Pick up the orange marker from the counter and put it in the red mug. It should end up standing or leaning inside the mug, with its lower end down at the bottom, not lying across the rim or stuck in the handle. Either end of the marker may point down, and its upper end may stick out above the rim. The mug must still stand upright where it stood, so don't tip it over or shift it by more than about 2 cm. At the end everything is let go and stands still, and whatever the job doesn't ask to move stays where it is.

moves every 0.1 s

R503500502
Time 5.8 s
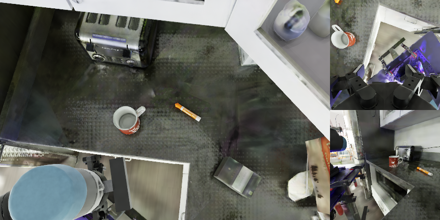C575 R464648240499600497519497402085

R511502508499503499500
R524505517498507498500
R536509527497511497500
R545514536496513496500
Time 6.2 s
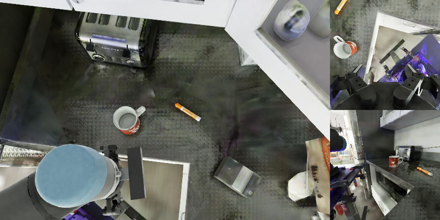C575 R474650247501600495510495401085

R552521546495515494500
R556531555495517493500
R557541563496518491500
R554551568497519491500
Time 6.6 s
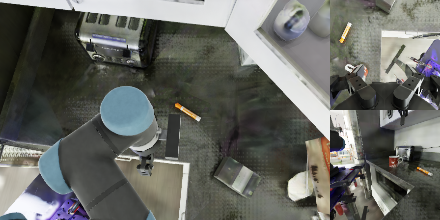C575 R494662267509599488488490401085

R549560572498520490500
R542568573498520490500
R534574572499519489500
R526577567500518489500
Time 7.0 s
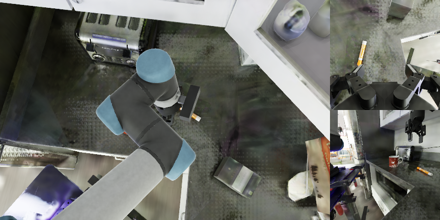C575 R509686293519597483462492408085

R518576559501516490500
R511571550501514491500
R505561540501511493500
R501548529501509494500
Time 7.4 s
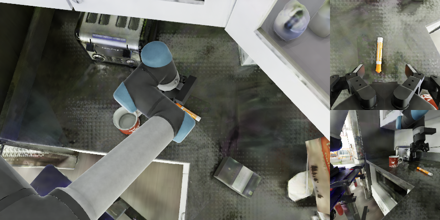C575 R514710311527595481446498416085

R499531517501505497500
R499515507
R499505502
R499502500
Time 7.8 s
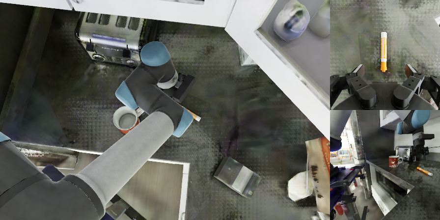C575 R514715314528594481444500417085

R499502499
R499503499
R499503499
R499502499
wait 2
R499505501499500500492
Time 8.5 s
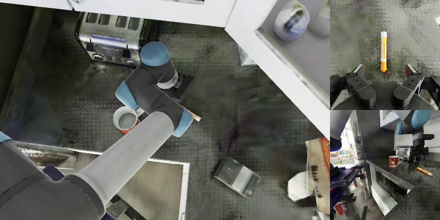C575 R514715314528594481444500417085

R499509502499500500492
R499513503500500500479
R500513503500500500487
R501515502500500500479
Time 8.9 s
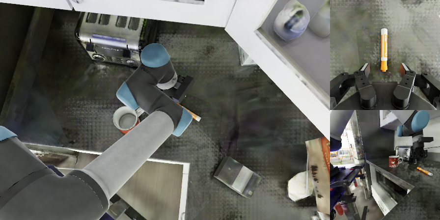C575 R514720315528594481444500417064

R501516501500500500492
R501512500501500500491
R501511500500500500494
R502512499500500500494
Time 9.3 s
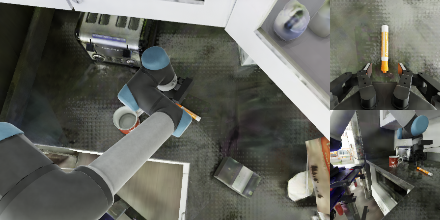C575 R514724315528594481444500417053

R502514499500500500494
R502510499
R502508499500501500495
R502507498500501500495
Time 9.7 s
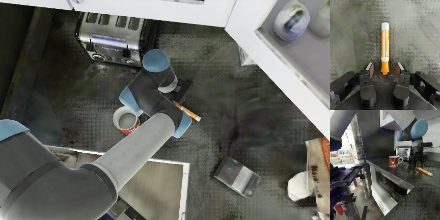C575 R514728315528594481444500417047

R501506498500500500490
R501503499500500500495
R501502499500500500460
R501501499500500500461
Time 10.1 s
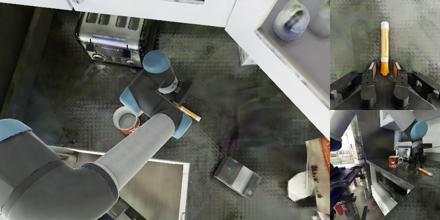C575 R514729315528594481444500417033

R501500500500500500461
R501500499500500500473
R501500500500500500485
R500500500500500500485
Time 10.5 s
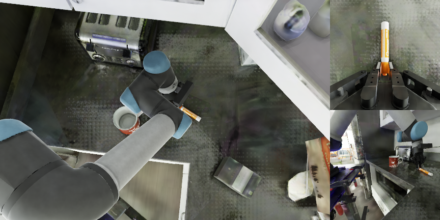C575 R515729315528594481444500417016

R500500500500500500485
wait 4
R500494500
R500488500
R500483500
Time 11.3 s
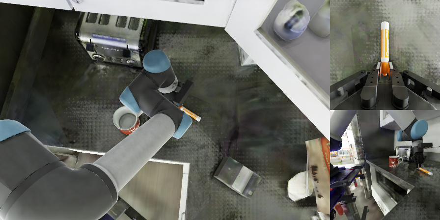C575 R514727315528594481444500417016

R501481501
R501480502
R502485502
R502490502
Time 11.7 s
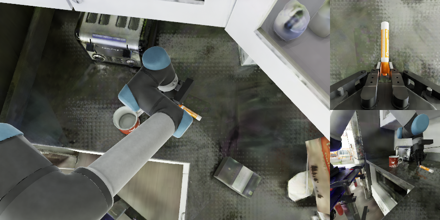C575 R514723314528594480444499417016

R502494502
R501495502
R501495502
R501496502
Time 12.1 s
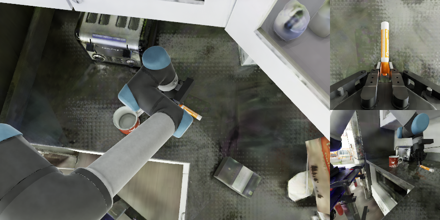C575 R515722315528594481444500417016

R501497501
hold
hold
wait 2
R498499500502502501490
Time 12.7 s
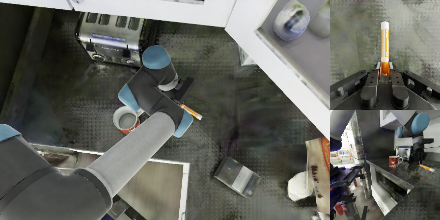C575 R515721315528594481444500417016

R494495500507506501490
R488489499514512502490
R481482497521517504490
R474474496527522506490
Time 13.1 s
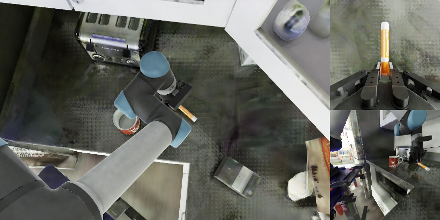C575 R510716315523597496431513429015

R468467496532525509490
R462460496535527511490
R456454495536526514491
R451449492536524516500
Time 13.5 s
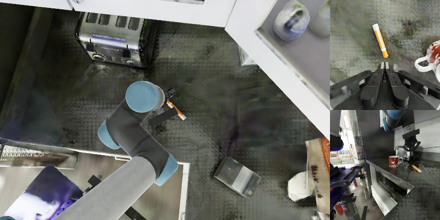C575 R495701314514593533410526464001

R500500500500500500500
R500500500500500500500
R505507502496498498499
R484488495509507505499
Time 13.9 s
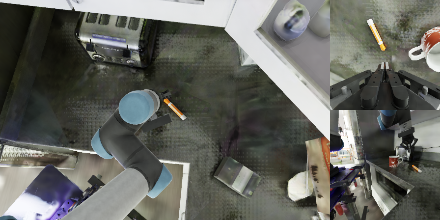C575 R493698314513592538408526470001

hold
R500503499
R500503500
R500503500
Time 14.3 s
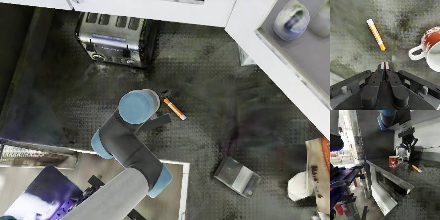C575 R493698313513592538408526470001

hold
hold
hold
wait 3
R503504503495497499540
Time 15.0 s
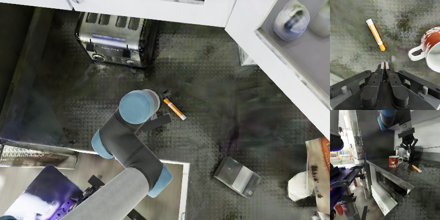C575 R493699314513592537408525469002

R505508506490494498540
R506510507488494498540
R505511506488494498540
R506512506487494498540
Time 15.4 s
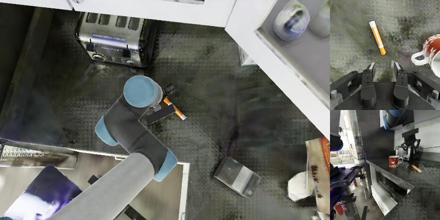C575 R495702316513596524412522459045

R505511506488494497538
R505511506488494497526
R504512506488494498514
R505512506488494498500
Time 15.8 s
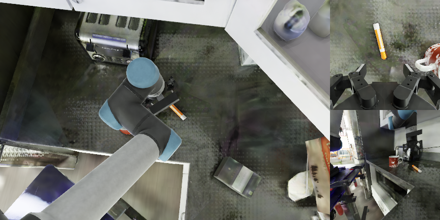C575 R497706318515598510416518449077

R504511505489495498500
R503510504490495498500
R503510504490495498500
R503509503491496499500
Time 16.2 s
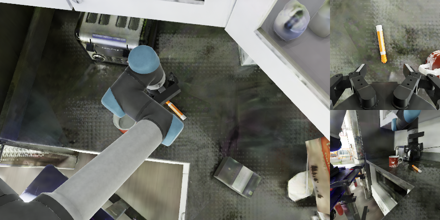C575 R499710319517599498419513442077

R502508503492496499500
R502508502493496499500
R501507502494496499500
R502507502494497499500
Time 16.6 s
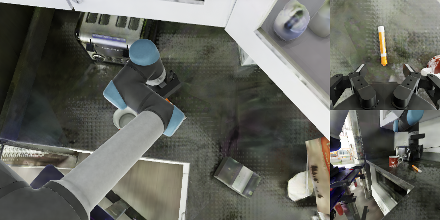C575 R500713320518598491422509438077

R501506502494498499500
R501506502495498499500
R501504501496498499500
R501504501497498499500
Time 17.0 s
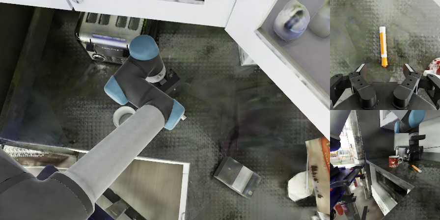C575 R500714321520597485424506435077

R501504501497498499500
R500504501497498500500
R500504501497498500500
R500504501497499500500
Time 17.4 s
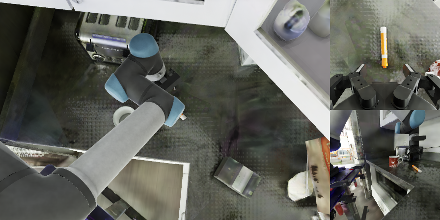C575 R501716321521596482425504434077

R500503501497499499500
R500503500497499499500
R500503500
R500503500498499500500
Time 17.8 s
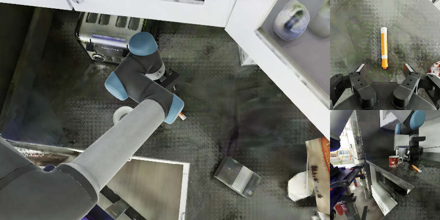C575 R501717321522595480426503433077

R500503501498499500500
R500503501497498500500
R501503501497498500500
R501502501497498500500
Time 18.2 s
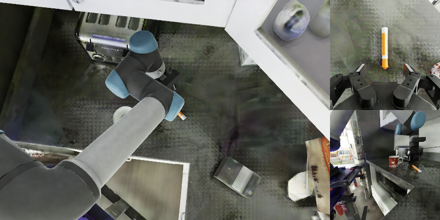C575 R501718322522595477427501431077

R500503500
R500503500498499499500
R500502500
hold
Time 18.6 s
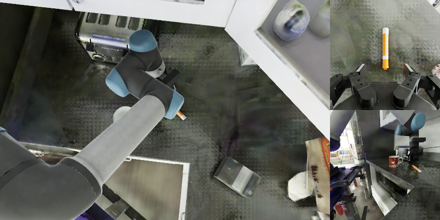C575 R502718322524594475428500431077

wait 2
R499504499
R500507499
R500511498500500500487
R501513497500500501487
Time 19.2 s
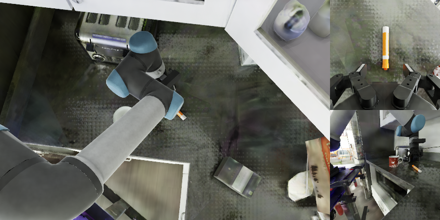C575 R502720322524594476428500430070

R501515496500500501479
R502515496500500500491
R501511497499500500492
R501510497499500500494
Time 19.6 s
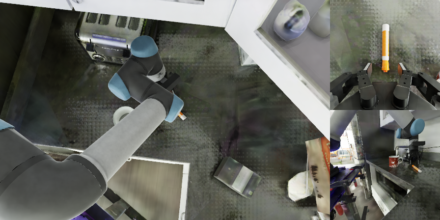C575 R502725321523594475428500430055

R501511497499500501494
R501512496500500500495
R501511496500501500495
R501509497500501500495
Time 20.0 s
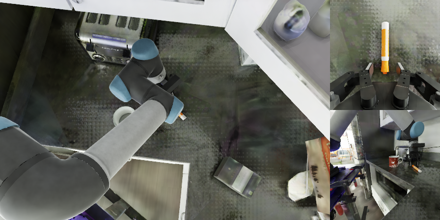C575 R502728321523594475428500431047

R501507498500500500490
R501504498500500500495
R501502498500500500460
R500501498500500500460
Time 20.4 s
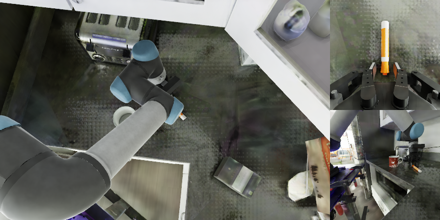C575 R502729320523594475428500430030

R500501499500500500462
R500501499500500500478
R500500498500501501484
R500500498500501501484
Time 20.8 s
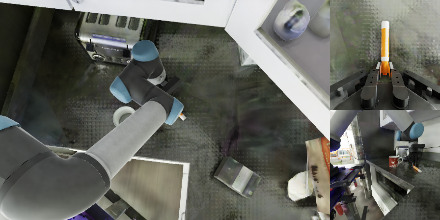C575 R502729320523594475428500430016

R500500500500500500484
R500500500
hold
hold
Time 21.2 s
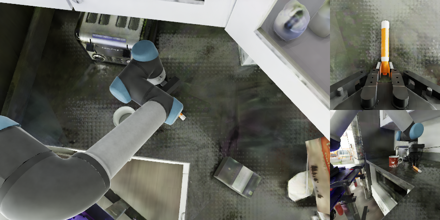C575 R502729320524594475428500430016

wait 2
R500499500
R500493500
R500487500
R500482500
R500481501
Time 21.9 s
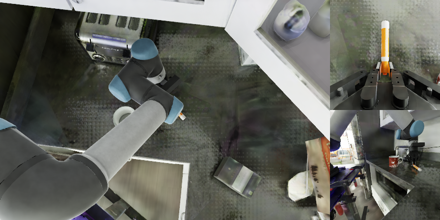C575 R502726320523594475428499430016

R501481501
R501486501
R501491502
R501495502
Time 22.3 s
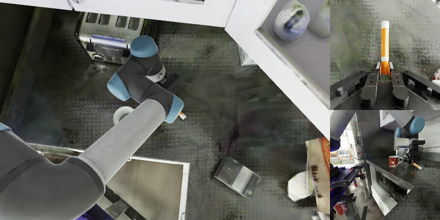C575 R502723320523594475428499430016

R501496501
R501496501
R501496501
R500497501
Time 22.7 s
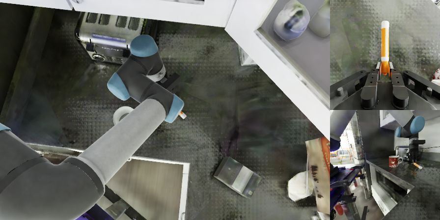C575 R502722320523594475428500430016

hold
hold
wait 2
R499499499502501500490
R497494498507505501490
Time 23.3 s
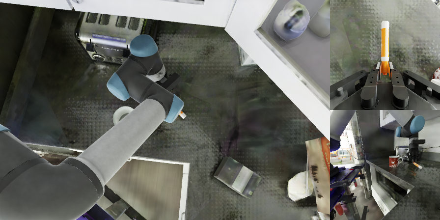C575 R502721320523594477428501431016

R493487497514511503490
R489478495521516504490
R484471494527520506490
R480462493531522507490
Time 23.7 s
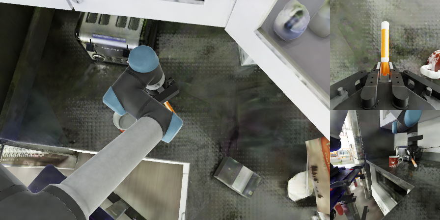C575 R497713319515599500415513449015

R475455492534523510490
R470448489536522511490
R465443487537520512490
R461440484536518512490
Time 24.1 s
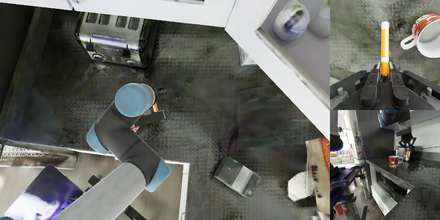C575 R486693315508591542403517482015

R458441482533515513490
R456444480530511512490
R457450479527508511490
R460459480522505509490
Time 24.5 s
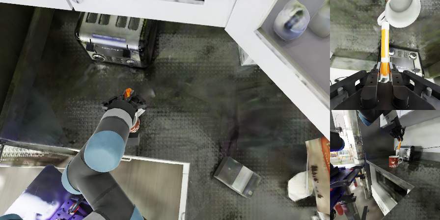C575 R470673309504570572400506500015

R468471483516503507490
R479483489510501504490
R491494495504501502490
R498500498
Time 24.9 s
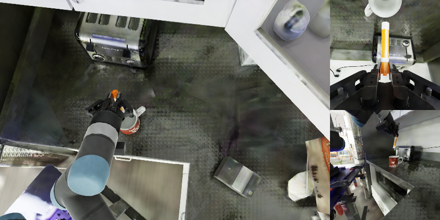C575 R463666305502560580400501502015

R500503499
R500502499
hold
R500502500
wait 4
R500507500
R500513500
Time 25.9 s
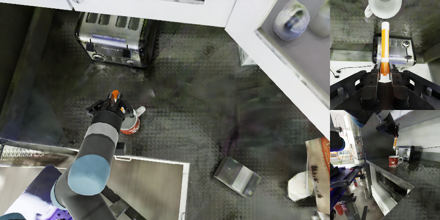C575 R463668305502561579400501502015

R500517500
R500517500
R500517499
R500517499
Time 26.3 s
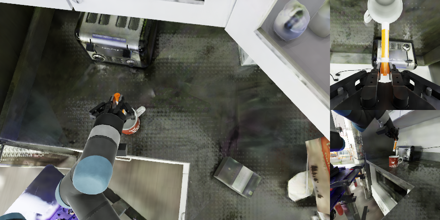C575 R463674305502561579400501502015

R501516499
R501517500
R501517500
R500517500
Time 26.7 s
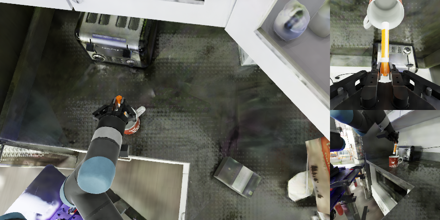C575 R463679305502561579400501502015

R500517500
R500517499
R500517499
R500516498
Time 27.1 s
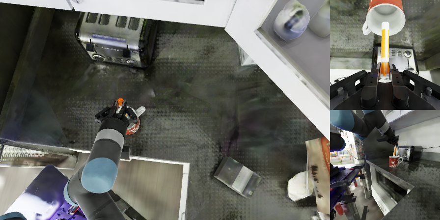C575 R464685305502561579400501502015

R500516497
R500517497
R499516497
R499515498
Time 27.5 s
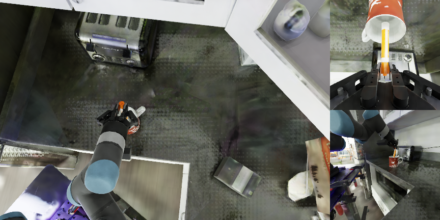C575 R463691304502561579400501502015

R500513497
R500509498
R500508498
R500508499
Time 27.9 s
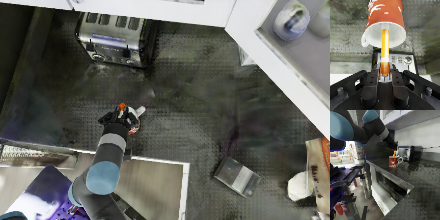C575 R463694303502561579400501502015

R500511499
R500509499
R500508498
R500507498
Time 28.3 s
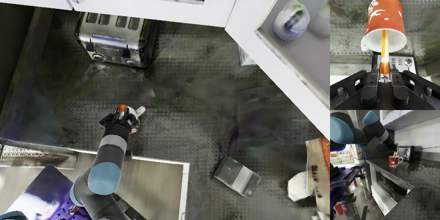C575 R463698303502561579400501502015

R500507499
R500506499
R500506499
R500505499
